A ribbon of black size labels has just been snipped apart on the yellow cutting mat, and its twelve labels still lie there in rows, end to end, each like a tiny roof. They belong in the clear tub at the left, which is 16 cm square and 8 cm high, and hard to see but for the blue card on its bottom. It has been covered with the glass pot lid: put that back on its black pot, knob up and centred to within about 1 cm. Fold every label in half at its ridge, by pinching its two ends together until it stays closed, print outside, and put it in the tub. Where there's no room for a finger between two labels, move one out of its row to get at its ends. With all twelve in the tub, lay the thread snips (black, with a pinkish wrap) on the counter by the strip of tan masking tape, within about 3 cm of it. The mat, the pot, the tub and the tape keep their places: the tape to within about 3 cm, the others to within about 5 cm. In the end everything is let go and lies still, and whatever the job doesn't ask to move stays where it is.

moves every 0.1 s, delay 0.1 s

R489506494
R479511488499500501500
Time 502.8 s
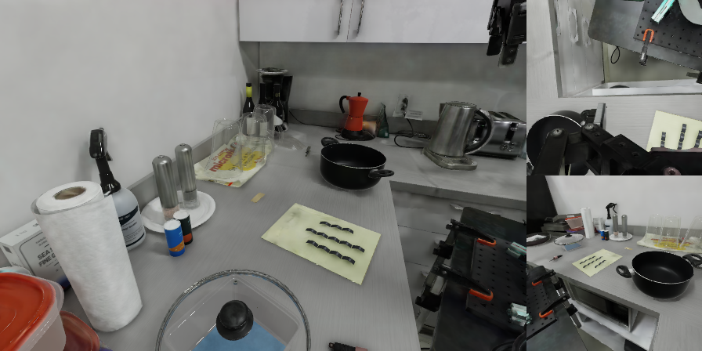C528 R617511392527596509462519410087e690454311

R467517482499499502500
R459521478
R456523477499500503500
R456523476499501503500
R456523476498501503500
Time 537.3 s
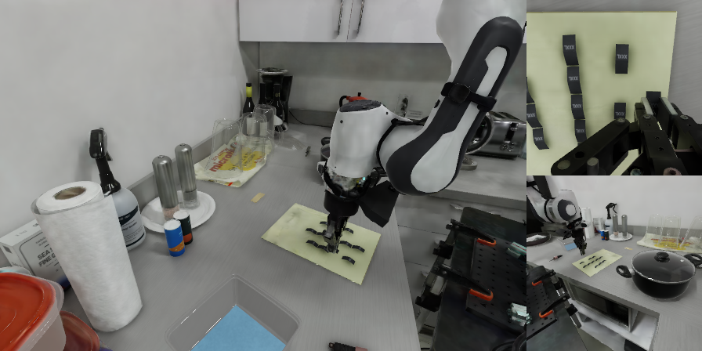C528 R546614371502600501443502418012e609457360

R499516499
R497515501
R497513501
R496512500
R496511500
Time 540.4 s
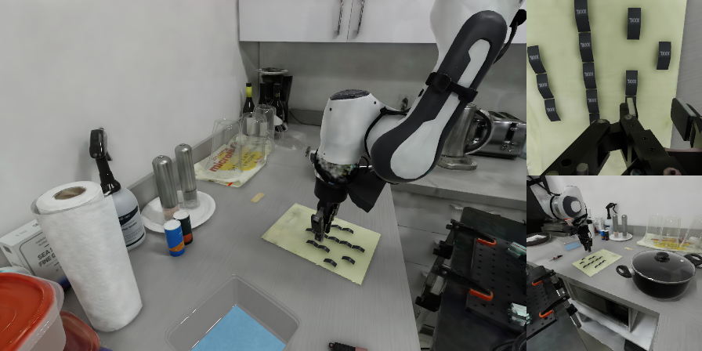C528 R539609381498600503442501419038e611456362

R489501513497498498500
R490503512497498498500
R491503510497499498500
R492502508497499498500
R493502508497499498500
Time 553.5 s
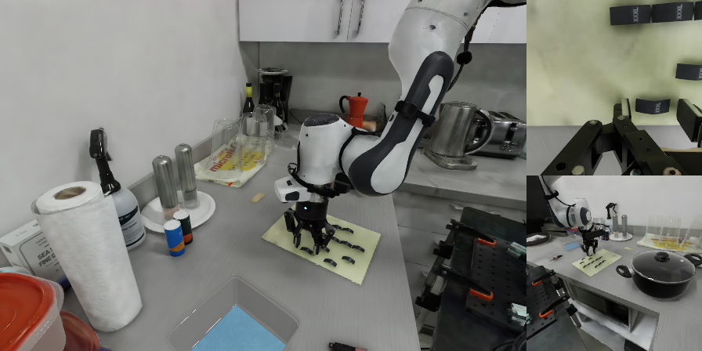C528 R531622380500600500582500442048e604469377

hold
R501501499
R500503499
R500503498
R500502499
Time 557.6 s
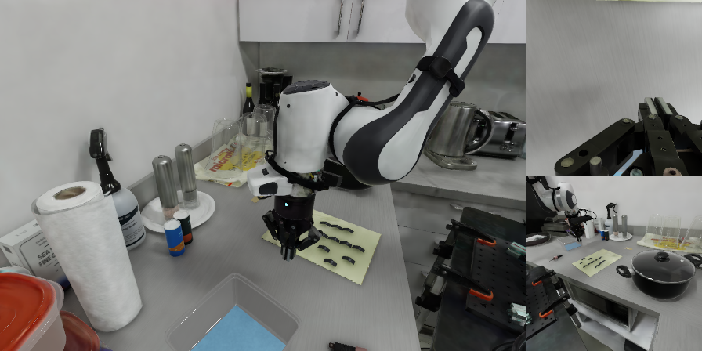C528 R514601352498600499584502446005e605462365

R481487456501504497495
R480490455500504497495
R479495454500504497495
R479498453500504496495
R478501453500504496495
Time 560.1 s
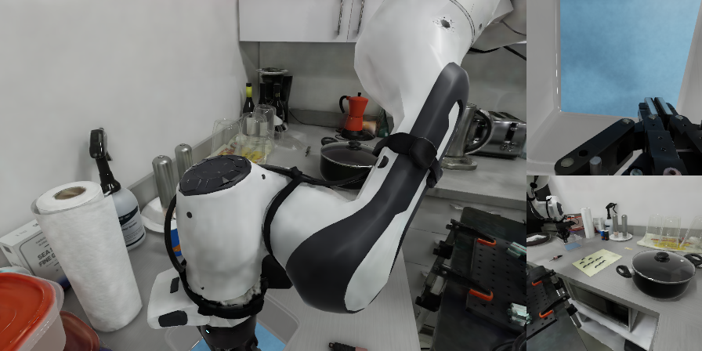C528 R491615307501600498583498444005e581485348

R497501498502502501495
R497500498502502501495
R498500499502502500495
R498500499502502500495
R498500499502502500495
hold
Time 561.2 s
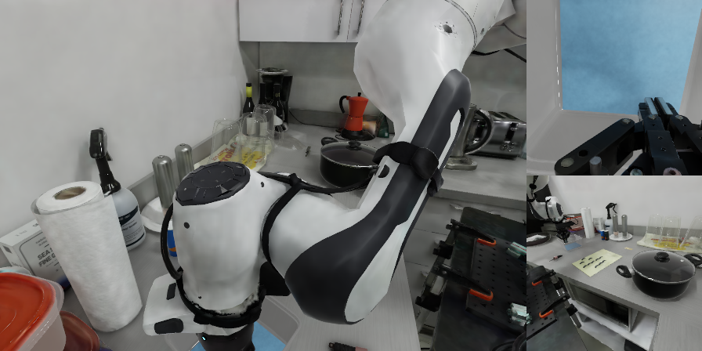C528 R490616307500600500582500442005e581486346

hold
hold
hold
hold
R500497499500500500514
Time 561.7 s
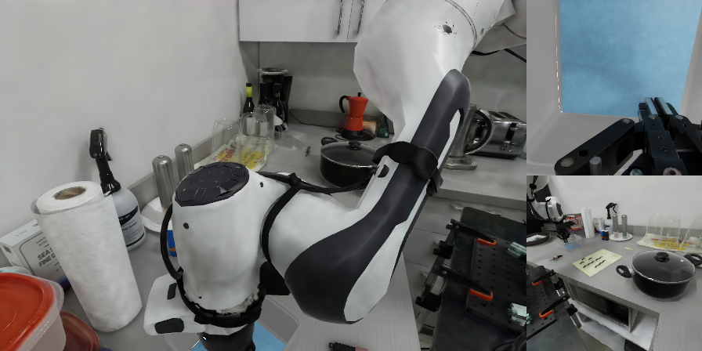C528 R490616307500600500582500442005e581486346

R500495499500500500512
R501479500500500500511
R502463500
R508452506
R514445512
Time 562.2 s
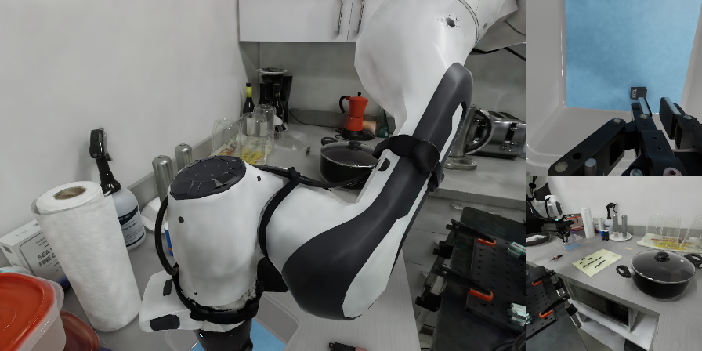C528 R489611307500600501582501443017e582483347

R526452523
R537462530
R546476536498499498531
R550486538498499498531
R550491537497498499528
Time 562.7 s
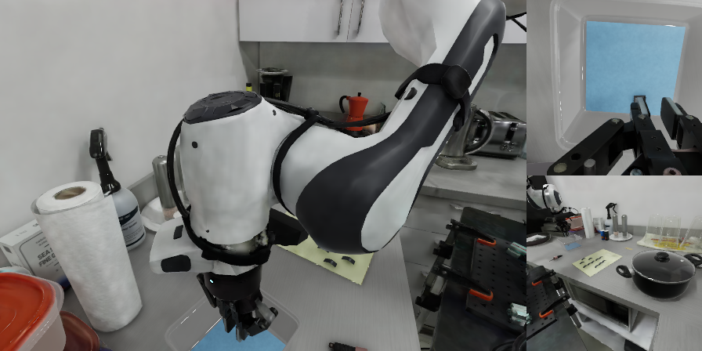C528 R495599318500600503581501441028e590473351

R549494535497498500520
R548493534496498501511
R547493534497499501500
R546493534497499501500
R546494534497499501500
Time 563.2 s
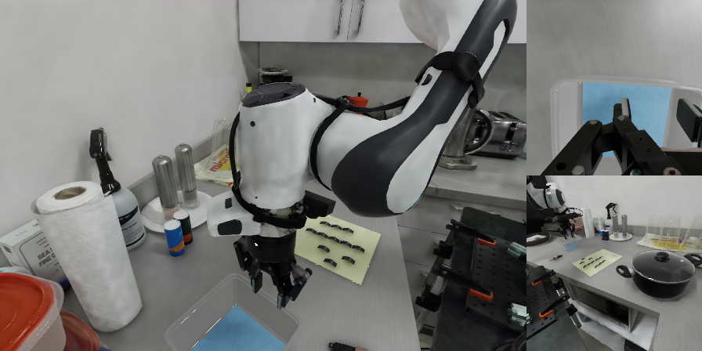C528 R509600334501600503581500441048e599464357

R545496534497498501500
R545498534497498501500
R544499533497499502500
R544501533497499502500
R543502533
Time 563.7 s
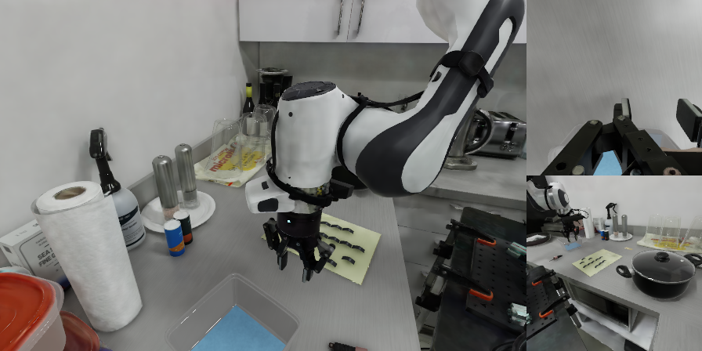C528 R520602346502600502581500442048e605460360

R543503534
R542504534
R541504535
R540505535
R539508534
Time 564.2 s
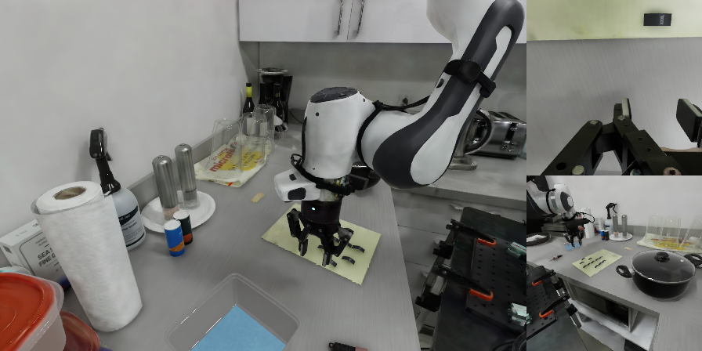C528 R532606359502600500581498442048e611457364

R538511534
R528507523
R523512517
R518516512500498502500
R515519509500498502500
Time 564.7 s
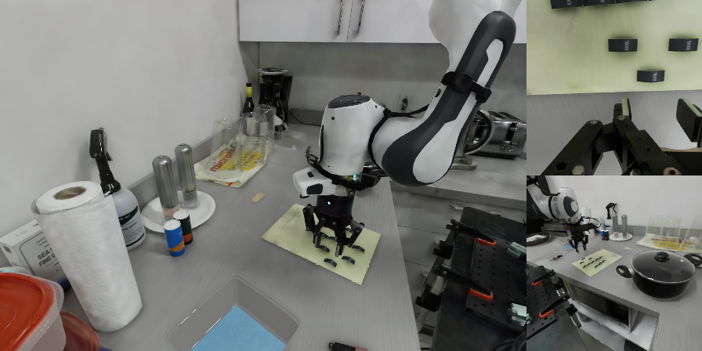C528 R542611369502600500581498441048e612458368

R511517505
R506518500
R503517497
R501516496
R500514496
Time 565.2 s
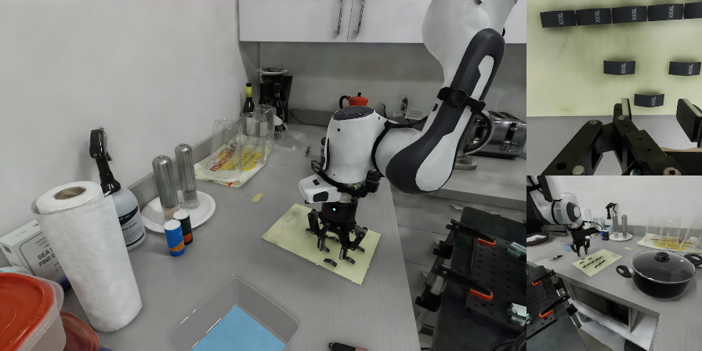C528 R545617371503600501582498443048e610460370

R498513497
R498512498
R497512499
R498509499
R498506498
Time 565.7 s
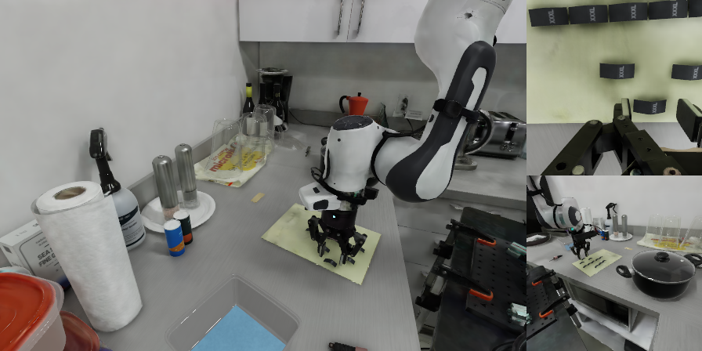C528 R545621371503600501582498443048e607462370

R498503498
R498502498
R498501498
R498501498
R499501498
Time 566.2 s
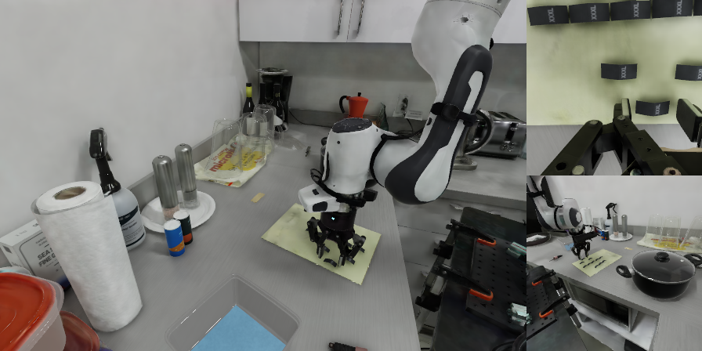C528 R544621371502600500582499442048e607463371

R501501498
R502500499
R503500499
R502499499
R502499500
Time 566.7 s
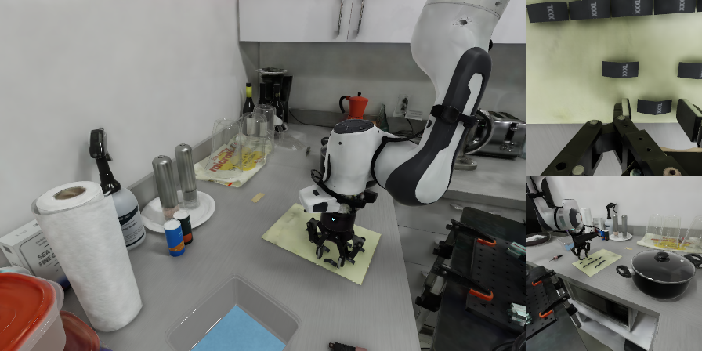C528 R544622370501600500582499442048e606463371

hold
R501500500
R500501500
R500501501
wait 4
R500501500500500500460
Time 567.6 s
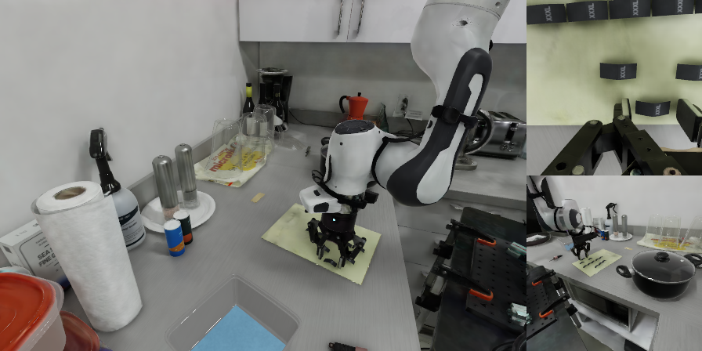C528 R544622371501600500582500442046e606463371

R500501500500500500460
R500501500500500500460
R500501499500500500464
R500501499500500500473
R500501499500500500482
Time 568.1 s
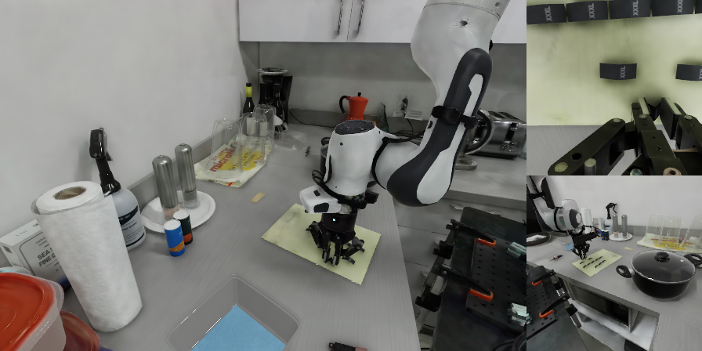C528 R544622370501600500582500442007e606463371

R500500500500500500491
R500500500500500500495
R500500500500500500495
R500500500500500500495
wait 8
R499482500
R498464499
R491454492
R489448487
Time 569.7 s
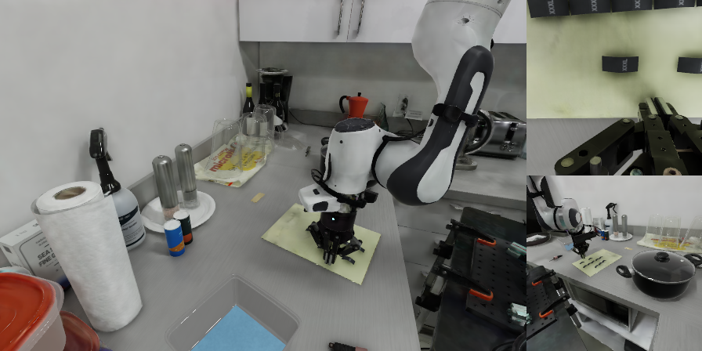C528 R541617369499600499581501441005e608461369

R485454479
R482462473
R479470470
R474476469
R471479468
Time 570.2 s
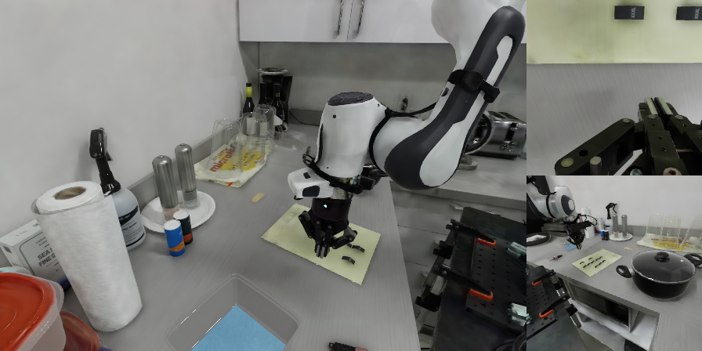C528 R533606360498600500582502443005e611457364

R469481467
R467483465
R466485464499502497495
R465487464498502497495
R464490463498502497495
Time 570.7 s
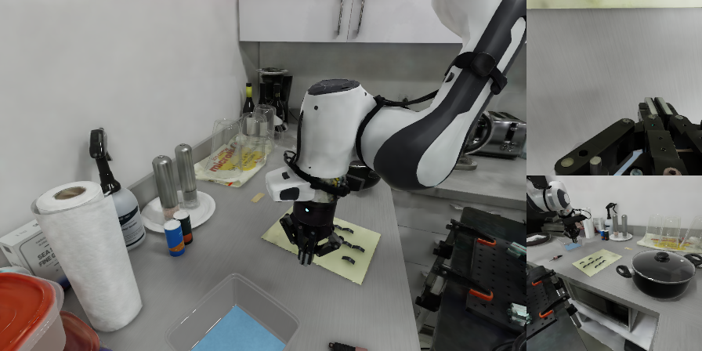C528 R521600348498600502582503443005e608457359

R464493463497501497495
R464494462497501497495
R463496462497501497495
R463498461498502497495
R463499462498502496495
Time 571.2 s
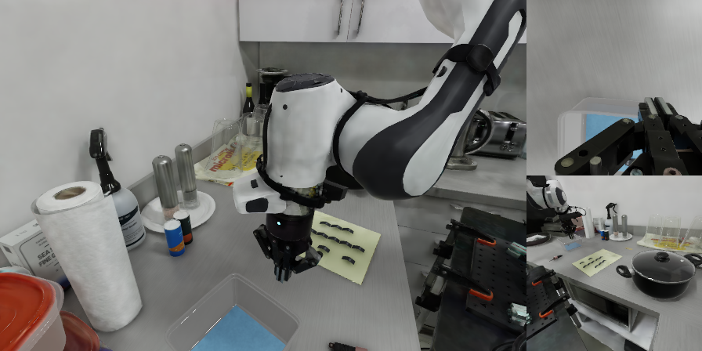C528 R507598334497600502582503443005e600463356

R462500462498501496495
R461500464498501497495
R461500465498501497495
R461504466499501497495
R461507466499501497495
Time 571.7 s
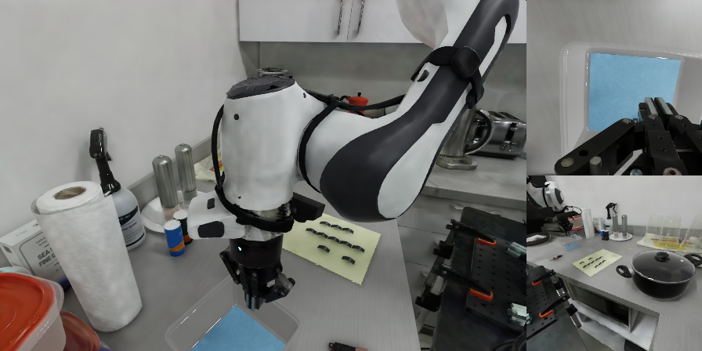C528 R496597321498600500582502443005e593470352

R464518469500501497495
R469525474500501497495
R476524484
R483525492
R488523499
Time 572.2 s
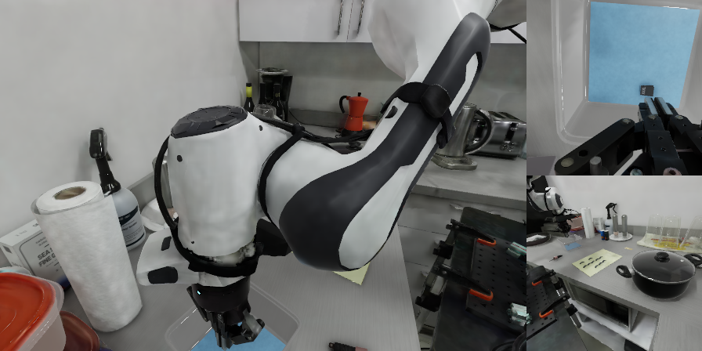C528 R487605311499600500582501442005e584479347

R492520502
R493517501
R494513500
R493510499
R493508498
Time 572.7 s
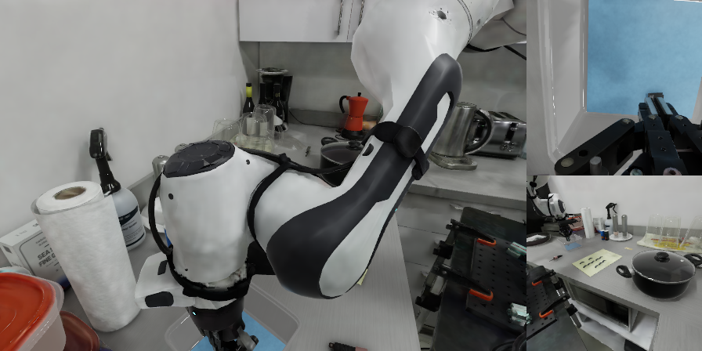C528 R487613312501600501582500442005e581486347

R493507499
R493507499
R494507499
R494504499
R494501499
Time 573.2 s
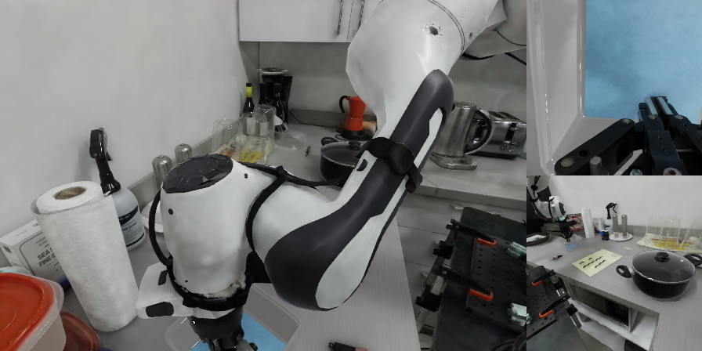C528 R486616311501600501582500442005e580488346

R494499499
R494497500
R495498500
R497499500
hold
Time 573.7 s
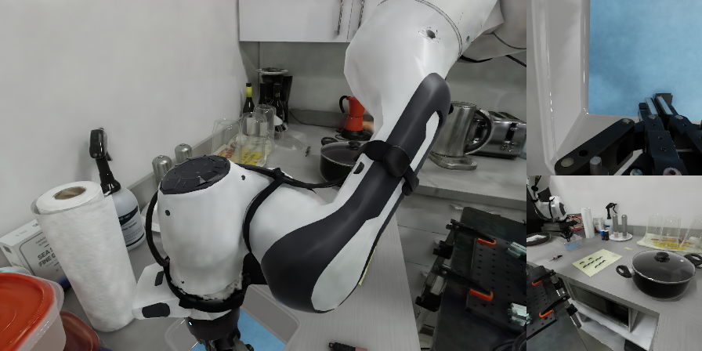C528 R484616311499600500581501442005e579488346

hold
R502500500
R503500501
R502499501
R502499501
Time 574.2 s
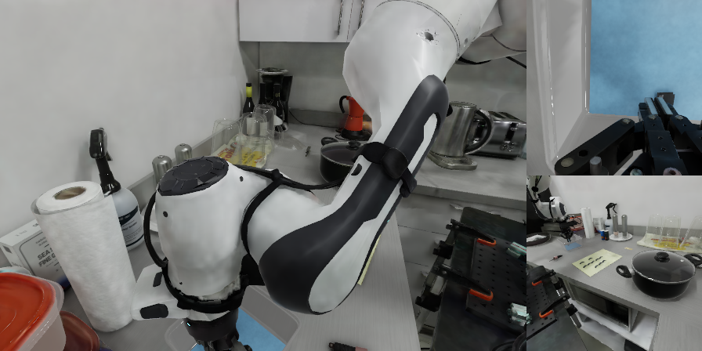C528 R484616311500600500581500442005e579489346

hold
hold
hold
hold
R501497500499500500514
R501495500499500500512
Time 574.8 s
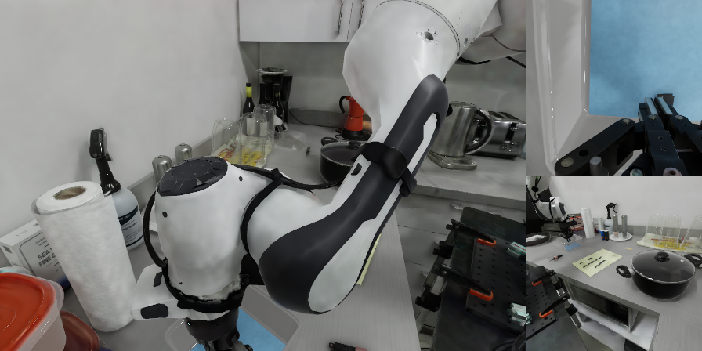C528 R485616311500600501581500442006e579489346

R501480500499500500511
R501465500
R507453504
R514446507
R527453516
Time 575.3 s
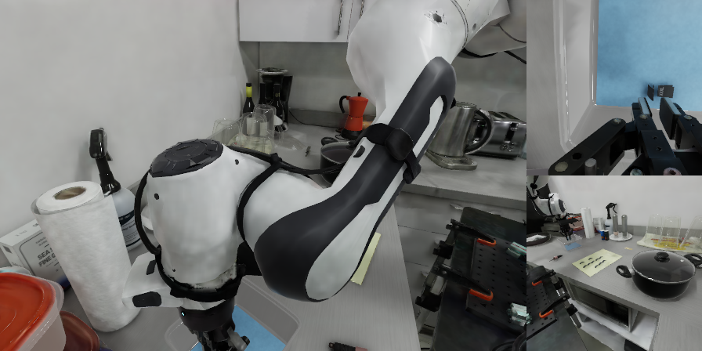C528 R483607312499600501581501441017e582484347

R539462524
R548476531499498498531
R553486533499498499531
R553492532498498500528
R553494530498499501520
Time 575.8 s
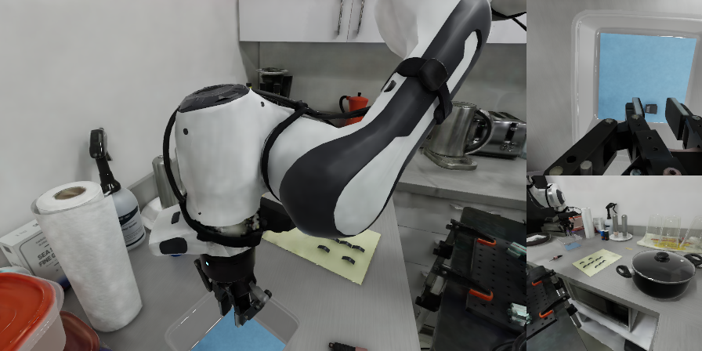C528 R495599324501600502581500441041e591472352

R553494529497499501511
R552494529
R552494529498498501500
R551494529
R550496528
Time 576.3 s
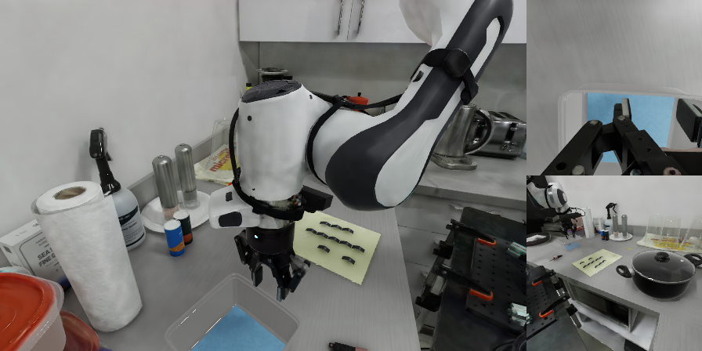C528 R508600335502600502581499441048e599464356

R550497528498499502500
R549498527498499502500
R549500528498499502500
R548501527498499502500
R547501527499498503500
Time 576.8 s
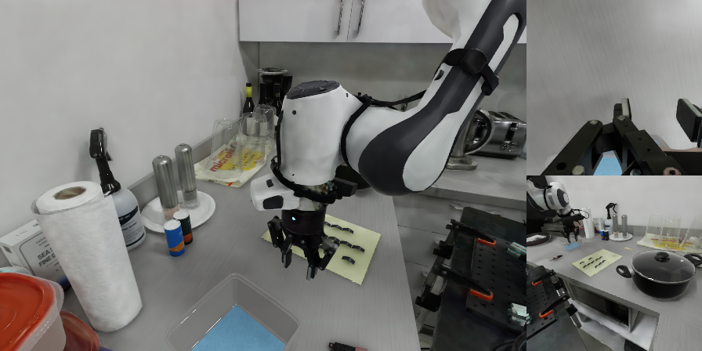C528 R524602348503600501581498441048e607458359

R547502527499498503500
R547502528499498503500
R546502529
R546503530
R545503530
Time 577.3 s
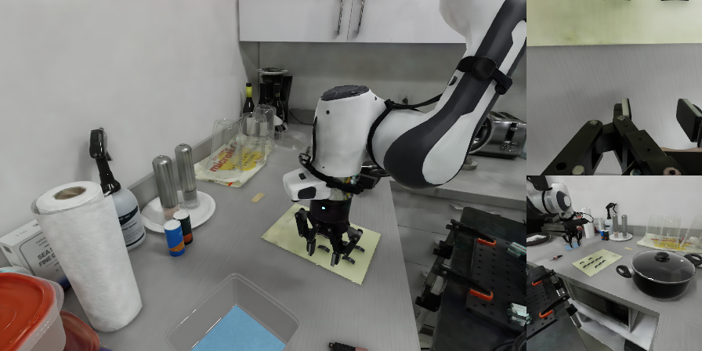C528 R537605358502600500581498442048e613455362

R545504529
R544507528
R543510528
R536517523500498502500
R529520517501498502500
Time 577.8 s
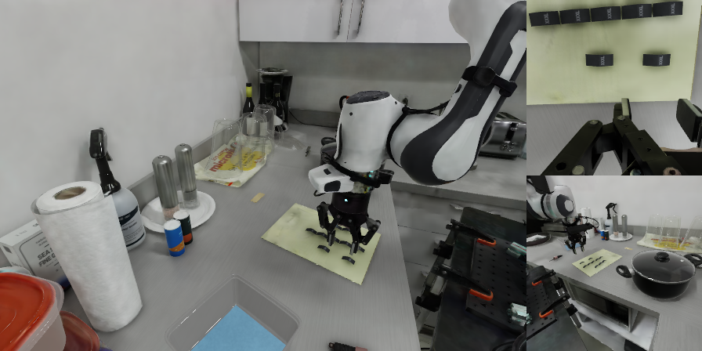C528 R552610371503600500581498441048e617454365

R521522510500498503500
R512518502499498503500
R506518495
R502517492
R499517491
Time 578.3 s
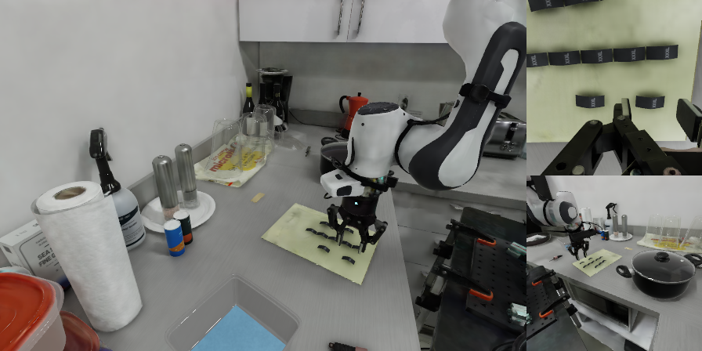C528 R557616375502600500582498443048e615456368

R498516492
R497515493
R497514494
R497514495
R497510495
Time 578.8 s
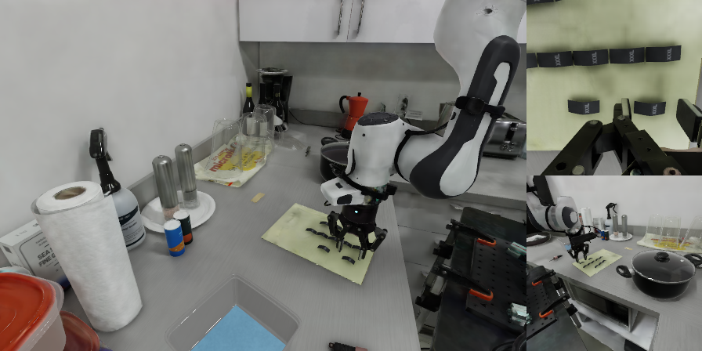C528 R557620374502600500582499443048e612458369

R497507494
R497505494
R497503494
R498503494
R498502494
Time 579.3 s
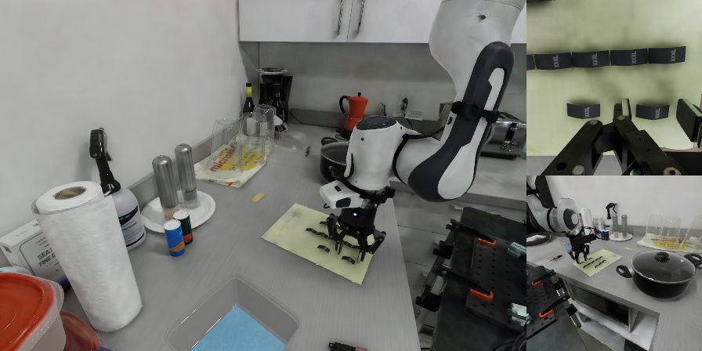C528 R557621374502600500582499443048e611459369

R499502495
R500502496
R501501497
R502500499
hold
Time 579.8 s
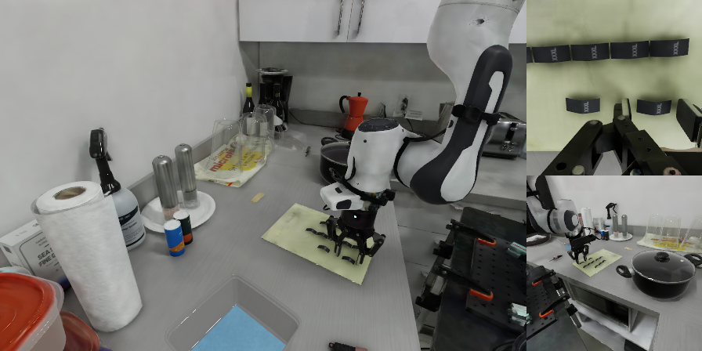C528 R556622373500600500582500443048e610460370

R502499500
hold
R501500500
R500501500
hold
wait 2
